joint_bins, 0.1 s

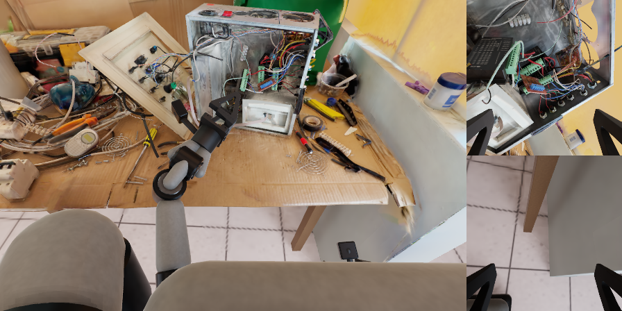R joints 56 21 9 -122 -4 16 0, 301 -272 -250, 73 -15 -67, 0 -98 22, 89. L joints 27 -4 1 -135 64 40 -12, 539 63 147, 81 -51 28, -44 -23 87, 89. Torso joints 560. Base. Camera 63 59 479, 68 0 -73, 1 -100 1

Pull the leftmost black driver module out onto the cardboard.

128 128 128 128 128 128 128 252 128 128 128 128 128 128 128 253 128 132 128 128
